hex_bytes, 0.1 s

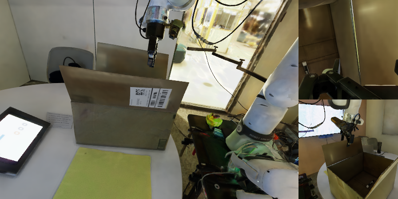R 36 195 588, 0 93 -38, -13 -38 -92, 86. Camera 628, 8 52 85, 99 -15 0

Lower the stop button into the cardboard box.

8577C87EC8327FD80301F
